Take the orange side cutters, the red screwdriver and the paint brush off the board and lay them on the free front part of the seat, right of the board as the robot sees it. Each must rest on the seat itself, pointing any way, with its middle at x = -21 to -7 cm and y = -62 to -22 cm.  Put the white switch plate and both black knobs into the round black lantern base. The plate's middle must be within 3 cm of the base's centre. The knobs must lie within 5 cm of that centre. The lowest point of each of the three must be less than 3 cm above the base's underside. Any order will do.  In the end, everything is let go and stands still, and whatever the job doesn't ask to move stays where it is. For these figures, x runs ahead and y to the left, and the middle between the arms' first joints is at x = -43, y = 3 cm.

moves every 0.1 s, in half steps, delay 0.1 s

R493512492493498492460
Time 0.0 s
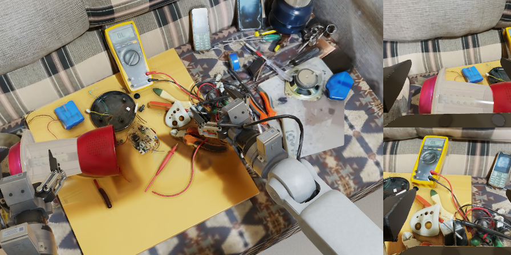C567 R505737375444528578581499558099e602696245 L419705328469527591595506531099e475700178

R485524485488498485460
R466538471476496472460
R450558458464494461460e488506548
R444546457465492464460e480510564
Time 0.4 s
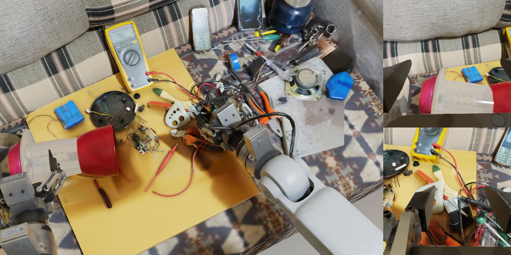C567 R501750368452554569580493560045e600697248 L419705328469527591595506531099e475700178

R449540464470492466472
R463528476481494476487
R472514485489496487500e523486589
R492512494495498493500e540482575
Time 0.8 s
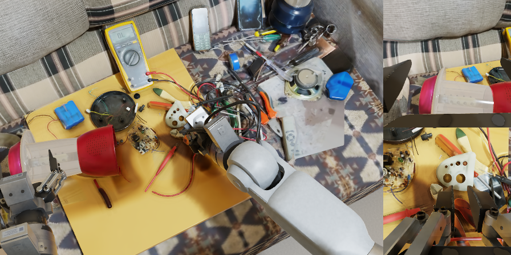C567 R494757362461573557577492564018e596698259 L419705328469527591595506531099e475700178

R499504502503496495500
R495504493
R497502496
hold
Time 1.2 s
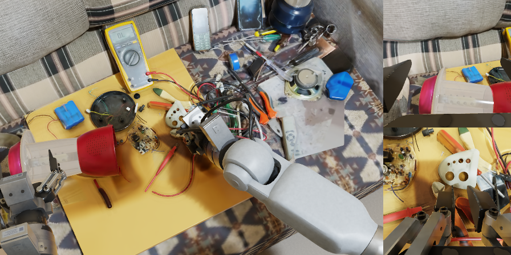C567 R494757362461573557575489565018e599696266 L419705328469527591595506531099e475700178

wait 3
R494512508501500498500
R487524516
R480534526501500498500
R478540534502502496500e477496549
R483534527e488494548
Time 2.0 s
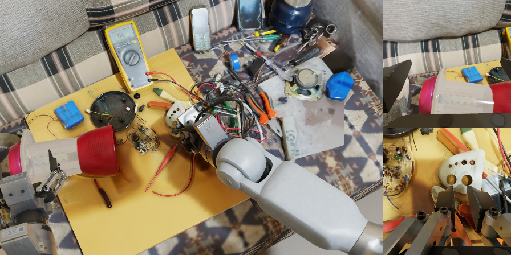C567 R490764367463573558576488564018e596696269 L419705328469527591595506531099e475700178

R492522519
R495516513
R494512512
R495506506500498500482e503494520
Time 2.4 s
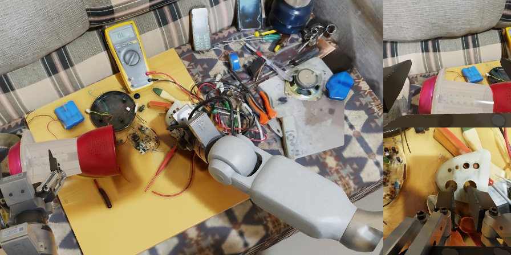C567 R488767370464573558576487564018e594696275 L419705328469527591595506531099e475700178

R499502502500498500482e507494517
R503500504500500500491
R501498503500500500493
R501498503500500500493
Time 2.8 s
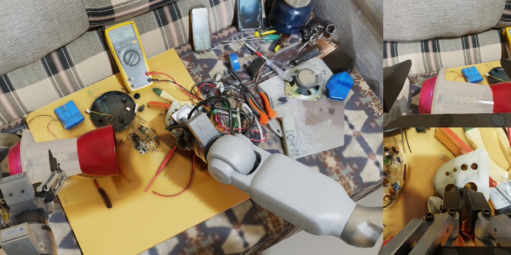C567 R488768370463573558575487565008e594695277 L419705328469527591595506531099e475700178

R501498503500500500493
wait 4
R500480500
R500462500
R487452504498498499493
R475458505496494498493e499488540
R433470512489482494493e491446633
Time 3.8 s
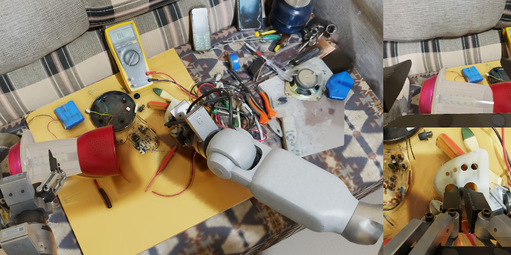C567 R486761370463575555574488566008e593691285 L419705328469527591595506531099e475700178

R400488513482470486493
R384494527481464481493
R380502527480462478493e373352682
R398502535483466480493
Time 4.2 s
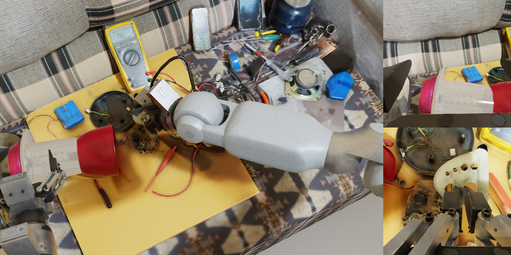C567 R462759369459586530555497584008e580673314 L419705328469527591595506531099e475700178

R413502538487470482493
R448510529492482485493e386420537
R474504529497490489493
R498508517499496493493
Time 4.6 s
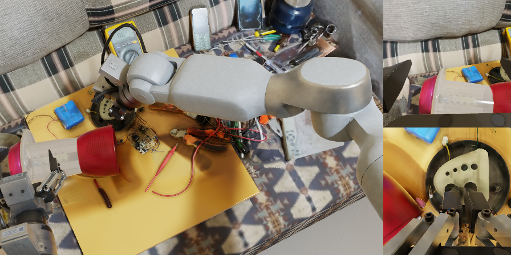C567 R448759371463592516540500592008e558655328 L419705328469527591595506531099e475700178

R503504511
hold
hold
hold
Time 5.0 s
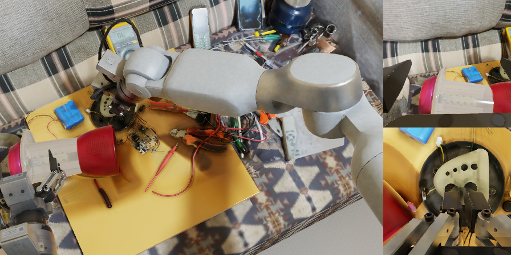C567 R448760373464592516540499592008e554654328 L419705328469527591595506531099e475700178

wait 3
R500520500
R501538498
R505544496
R505538498
R504520502500502500514e488494501
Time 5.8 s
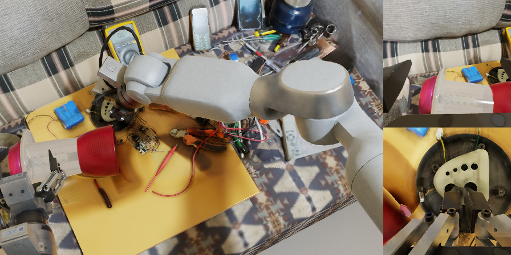C567 R448767373464592517540499592008e552655327 L419705328469527591595506531099e475700178

R502508501500500500510e494490503
R502498505500498500507
hold
hold
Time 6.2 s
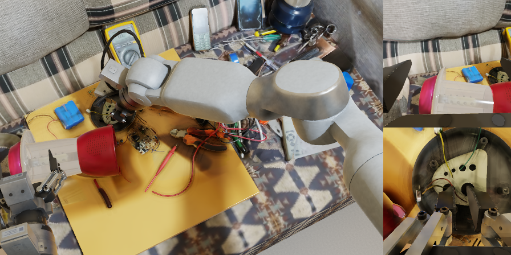C567 R448768373464592516540500592017e551655327 L419705328469527591595506531099e475700178

hold
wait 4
R504484497
R509466496
R513452498
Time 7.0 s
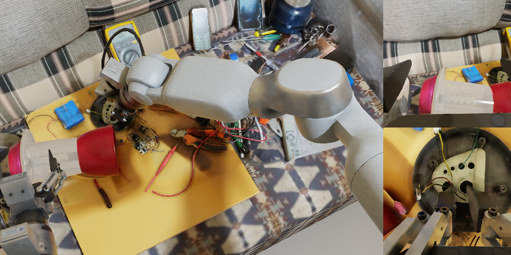C567 R450765373465592516540499591017e554653328 L419705328469527591595506531099e475700178

R513446496501496503500
R549462501503488504514e563448535
R583480505503480504514e581440536
R621498514504476500510
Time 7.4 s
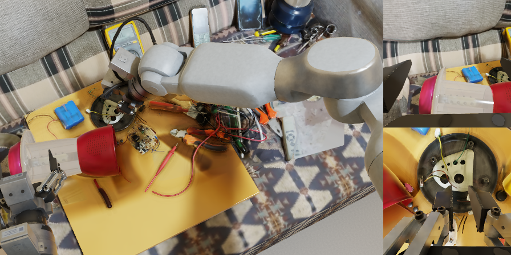C567 R459757374461591515534499594028e567646333 L419705328469527591595506531099e475700178

R624498509501474503500
R610494506501478503500
R596494507502482501500
R560496498502486501500
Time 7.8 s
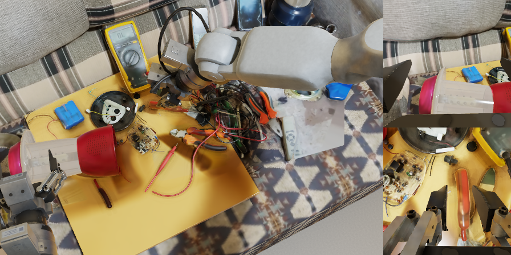C567 R483756376457590509518499598030e584638336 L419705328469527591595506531099e475700178

R538498500502492501500
R513500496
R505502498
hold
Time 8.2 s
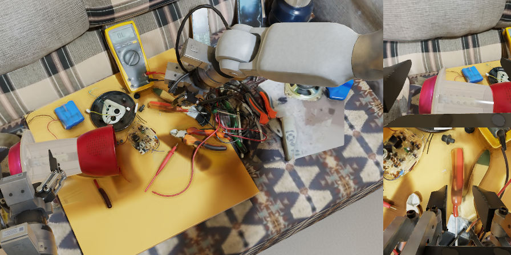C567 R487755376456589508515498599030e588636336 L419705328469527591595506531099e475700178

hold
R492518498
R482534500
R477552501
R477562506
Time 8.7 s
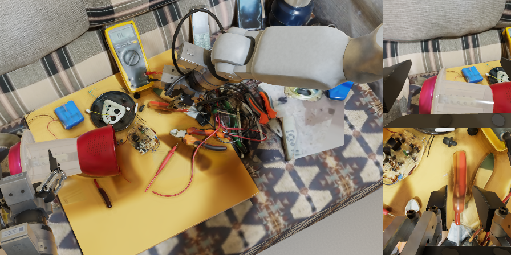C567 R483761376455589508514498599030e584639336 L419705328469527591595506531099e475700178

R486550506
R495532506
R499514506500502500479
R500508500498502499479
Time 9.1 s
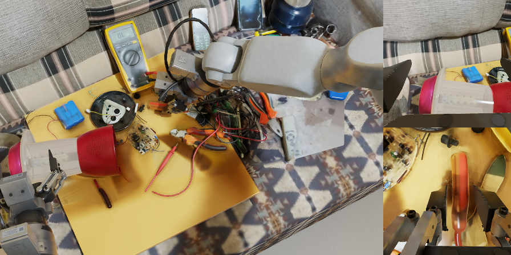C567 R481767377456589508515498599024e578644335 L419705328469527591595506531099e475700178

R501504498498502499485
R500502500500500500489
R501502498500500500489
R503502499500500500489
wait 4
R500498500501500503490
R500492500501500507490
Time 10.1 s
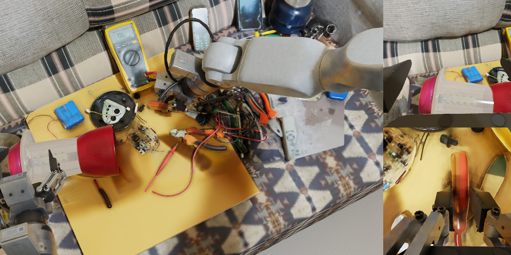C567 R481767377455589508515498599020e578644335 L419705328469527591595506531099e475700178

R500490500501500507490
R500490500501500507490
R494486499502500513490
R496486500503500515490
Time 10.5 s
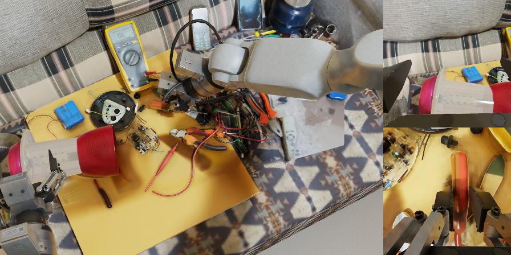C567 R481766377449586509515498599020e581645334 L419705328469527591595506531099e475700178

R484488496502498510490
R469488495502494505490
R452478488501494503490
R447470488499498497490
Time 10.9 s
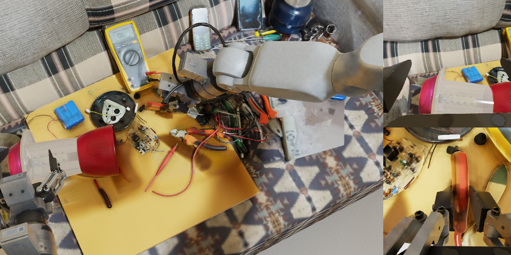C567 R478765375446584508513498599020e582644334 L419705328469527591595506531099e475700178

R464450479498502490490
R483434468498506483490
R496444473498502487490
R493460478500498496490
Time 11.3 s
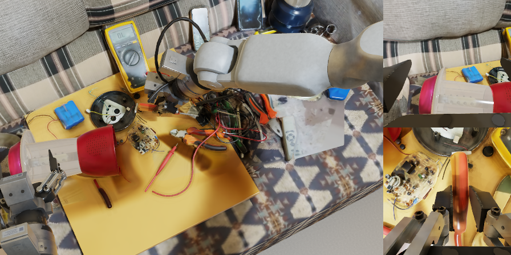C567 R474755370455589508515498599020e581640336 L419705328469527591595506531099e475700178

R500482491
R496490495
R495492502
R495494504
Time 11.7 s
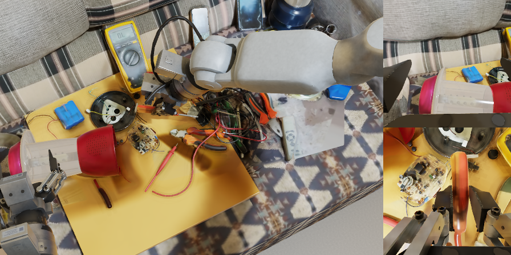C567 R475754368456590508515498599020e582638337 L419705328469527591595506531099e475700178

R495494504
R495494504
R496494503
R496496503
hold
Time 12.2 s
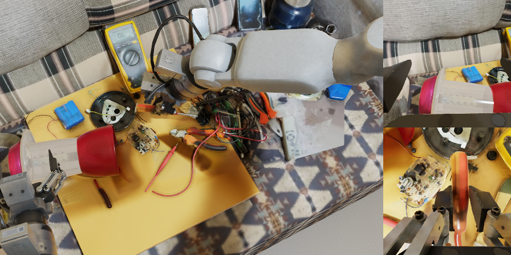C567 R475754369456589508515498599020e583637337 L419705328469527591595506531099e475700178

hold
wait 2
R516500490500504500490
R534500482500508500490
R574504458498518499490
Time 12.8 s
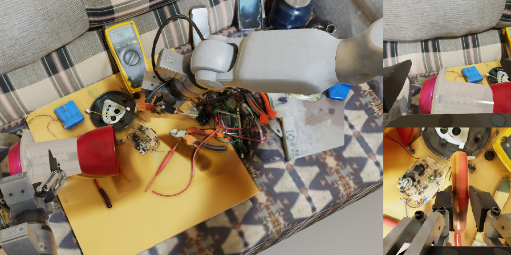C567 R478753369456589511518497598020e588637335 L419705328469527591595506531099e475700178

R600506435497524501490
R612508419496524500490e611488470
R607504416497526501490e602484465
R609502417498526499490
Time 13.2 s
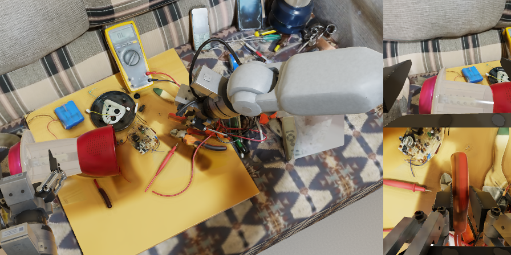C567 R499753359459589520539497592020e608636330 L419705328469527591595506531099e475700178

R613506413496526500490
R614506415497526501490
R615506418498526499490
R613508417496526500490
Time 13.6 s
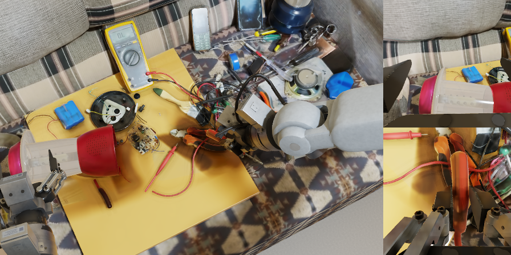C567 R522754346464589528557497582020e626633320 L419705328469527591595506531099e475700178

R612508421496526500490
R594534432496520498490
R574556441498512499490e526512468
R555572459498506499490e507526483
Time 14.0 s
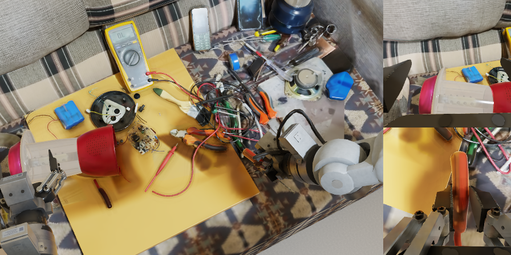C567 R540759334467589532568498573020e636631312 L419705328469527591595506531099e475700178

R543578478
R521558491
R516542490
R507520495499500497517
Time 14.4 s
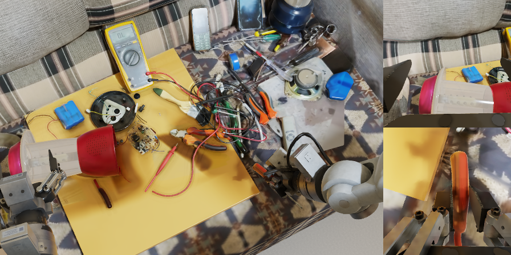C567 R545770332468589532569499572020e635635311 L419705328469527591595506531099e475700178

R505508494498500499517
R503504495500500500514
R506504497500500500505
R506504497
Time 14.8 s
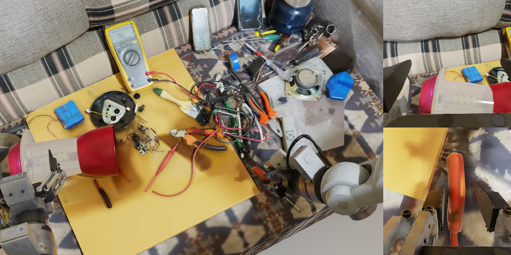C567 R545771332468589532569499572036e635636311 L419705328469527591595506531099e475700178

R505504496
R505502496
R504502497
hold
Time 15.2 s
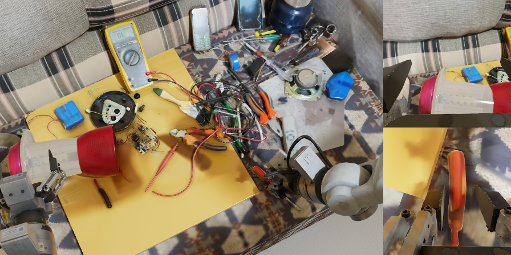C567 R545771331468589532569499572037e635636311 L419705328469527591595506531099e475700178

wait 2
R500482500
R500466500
R481442510500496500500
R466428518500494500500
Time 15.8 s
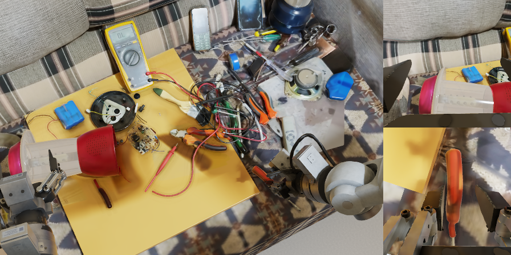C567 R546766331470590531568498573037e636634311 L419705328469527591595506531099e475700178

R431440541498480499522
R409464554497468496522
R391474574500464496516
R392482577499464493505
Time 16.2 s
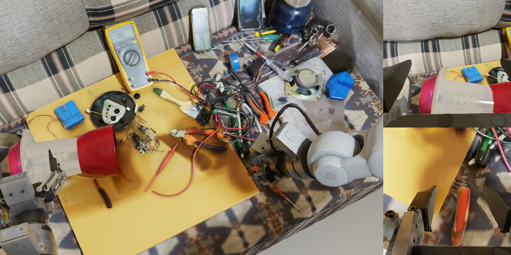C567 R531759338468592521552499585058e630632316 L419705328469527591595506531099e475700178

R392484581499464493500
R394484582498464495500
R410486573498470495500
R425488565501476494500
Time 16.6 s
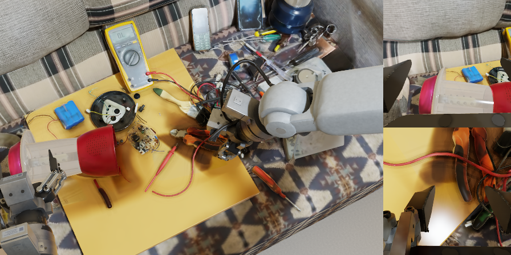C567 R510756350468594510527499596059e614634328 L419705328469527591595506531099e475700178

R453496543500484496500
R468496531501492498500e448474527
R489498517e470474518
R496496507
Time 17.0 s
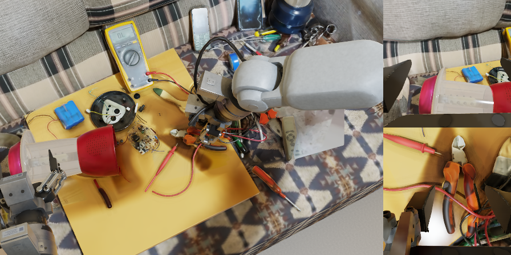C567 R504756356469595507520499598059e603632333 L419705328469527591595506531099e475700178

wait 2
R497498501
R497498501
hold
R492516503
R486534502500498500500
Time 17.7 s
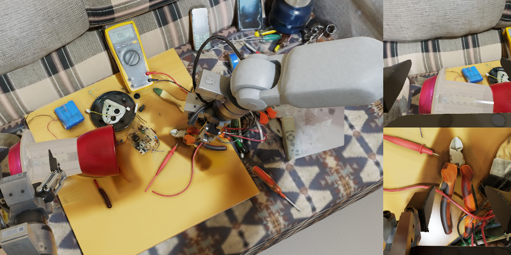C567 R503756356469595508520498598059e600632334 L419705328469527591595506531099e475700178

R484554501
R485564503e447520511
R491550504e454508510
R499532506
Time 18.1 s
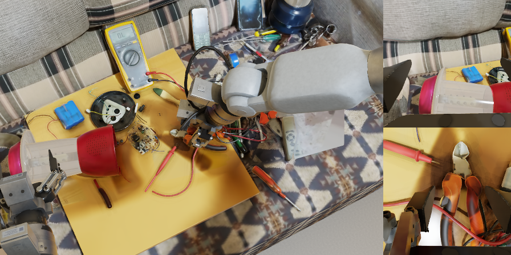C567 R499767356469595507519499598059e594635335 L419705328469527591595506531099e475700178

R501514507501500498473
R500506500500500500473
R501504498500500500481
R501504498500500500483
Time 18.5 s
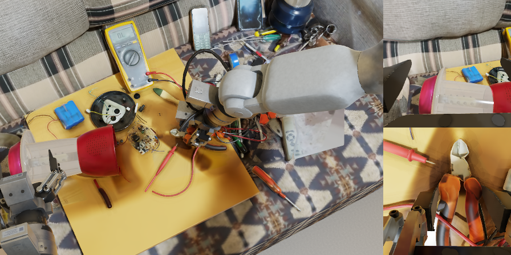C567 R499768357469595507519499598050e591635336 L419705328469527591595506531099e475700178

R501504498500500500483
R501504498500500500483
R501504498
R501504498
R501504498
R501504498
R501504498
R501504498
R501504498
R501504498
R501504498
R501504498
R501504498
R501504498
R501504498
R501498498500500504490
R501494498502500510490
R487494502501500507490
R471496508501500503490
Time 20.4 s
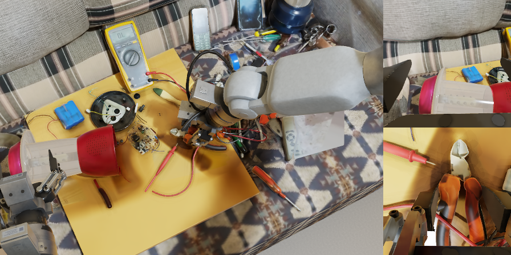C567 R499767357466594508519499598050e591636336 L419705328469527591595506531099e475700178

R441492519502500505490e457500509
R421488526502500510490e445504510
R428480530503498508490
R445476528504500505490
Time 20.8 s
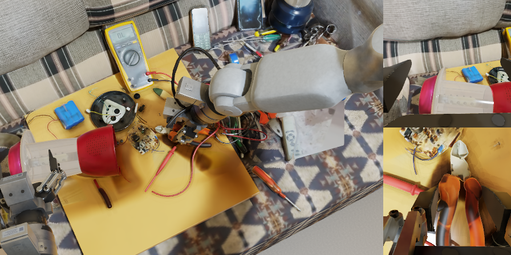C567 R486766360462592507518500598050e585636337 L419705328469527591595506531099e475700178

R464454522503502499490
R477434510498500495490
R482440509
R484456505500500500490
